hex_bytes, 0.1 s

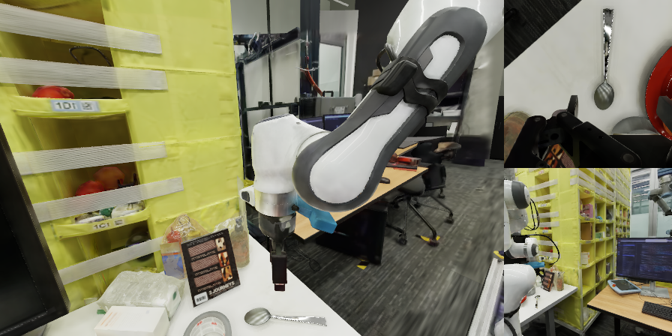R 39 346 345, 0 100 0, -9 0 -100, 87. Camera 490, -2 27 96, 100 6 0

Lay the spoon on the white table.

800800800800800800006
